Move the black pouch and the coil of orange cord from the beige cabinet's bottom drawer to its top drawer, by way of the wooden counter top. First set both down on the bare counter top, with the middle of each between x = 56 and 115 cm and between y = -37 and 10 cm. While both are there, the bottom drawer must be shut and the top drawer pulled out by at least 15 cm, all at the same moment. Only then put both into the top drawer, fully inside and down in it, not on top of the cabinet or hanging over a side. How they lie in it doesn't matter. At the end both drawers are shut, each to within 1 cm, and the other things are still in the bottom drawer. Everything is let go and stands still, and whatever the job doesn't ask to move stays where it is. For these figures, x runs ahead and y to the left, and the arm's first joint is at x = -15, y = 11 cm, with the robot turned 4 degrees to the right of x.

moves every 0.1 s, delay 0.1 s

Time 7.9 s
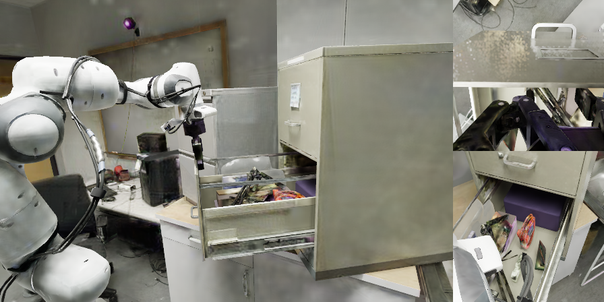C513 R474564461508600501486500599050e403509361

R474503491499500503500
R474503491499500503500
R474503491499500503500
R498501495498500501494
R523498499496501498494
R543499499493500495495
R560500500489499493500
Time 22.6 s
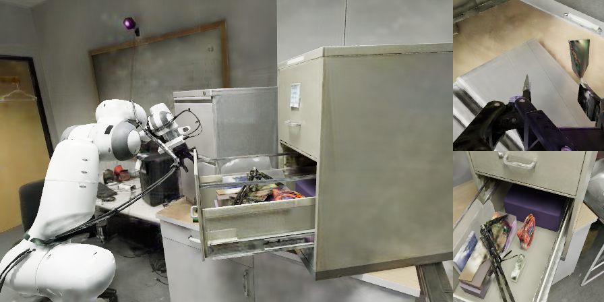C513 R454588541540592503410539521055e410528420

R553435462513528499500
R557440459514528500500
R562449455515529502500
R565457452515529502500
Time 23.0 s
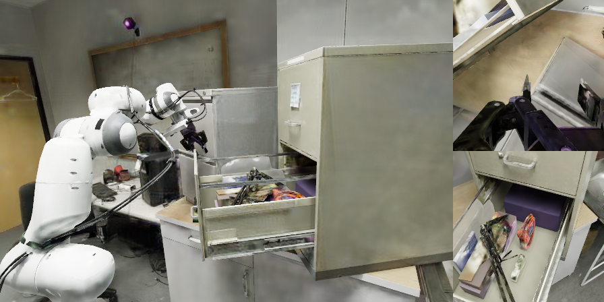C513 R472565527541591504421534551055e412522411

R569468448514530503500
R571477445514530503500
R572489443513530504500
R573497443513530504500
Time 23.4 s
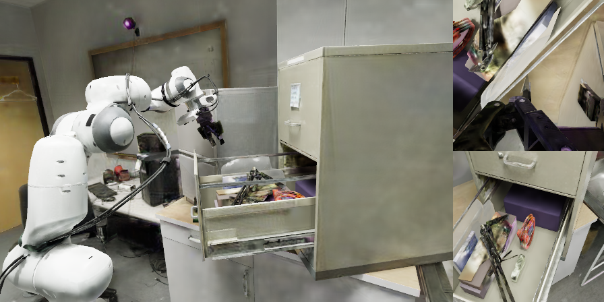C513 R491554512539592504436525573055e415518403

R574507445513530503500
R575514448513529502500
R575524450513528502500
R574530452512527501500
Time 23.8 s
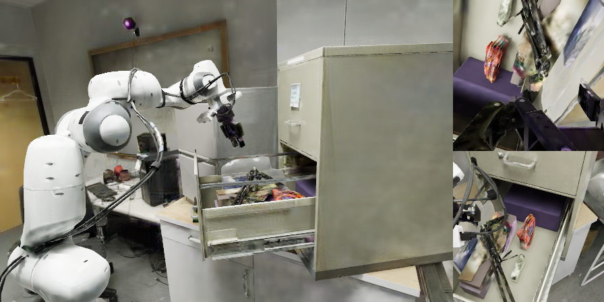C513 R514555493536593502459514590055e419516397

R571539456511524501500
R568545460510522500500
R559550472509518499500
R552553482507515498500
